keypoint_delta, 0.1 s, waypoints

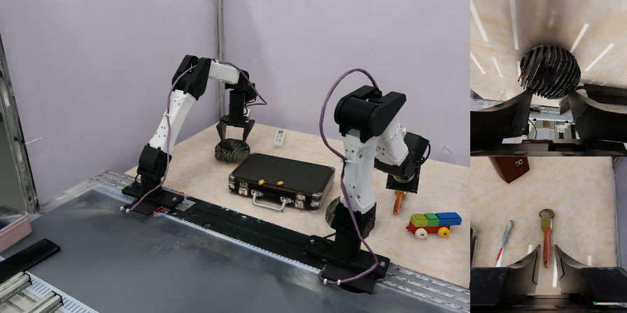R 500 600 1069, 39 51 77, 90 -4 -43, 33. L -6 604 1417, -2 100 0, 97 2 -24, 74. Camera 670, 0 42 91, 100 0 0

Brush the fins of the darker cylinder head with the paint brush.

R500499500504500498495501502 L495435496463500507542502487
